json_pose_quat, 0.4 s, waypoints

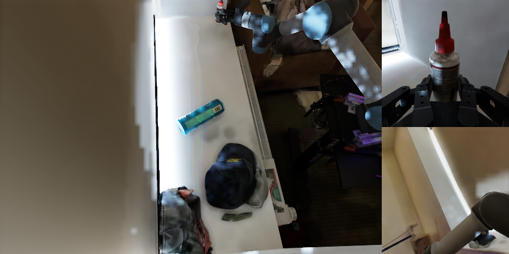R 726 -568 79, 79 -55 -26, -57 -82 0, 37. Camera 800 591 975, 3 -45 -89, -100 -8 0
{"arm": {"position": [0.726, -0.568, 0.079], "rotation": [0.182, 0.756, -0.240, 0.581], "gripper": 0.037}}

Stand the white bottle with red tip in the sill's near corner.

{"arm": {"position": [0.725, -0.569, 0.076], "rotation": [0.177, 0.758, -0.244, 0.579], "gripper": 0.000}}
